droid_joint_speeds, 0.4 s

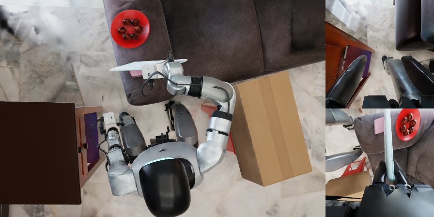R joints -76 -41 65 -7 19 73 52, 322 -87 867, 26 8 -96, 96 -11 25, 8. L joints -10 10 7 81 6 -17 -1, 181 193 547, 53 6 -85, -4 -99 -9, 78. Camera 204 -1 1898, -3 -4 -100, -26 -97 5

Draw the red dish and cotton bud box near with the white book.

[-0.01, 0.02, -0.28, -0.40, 1.50, 0.63, -1.44, 1.00, 0.40, -0.04, -0.06, -1.13, -0.06, 0.81, -0.08, 0.00]
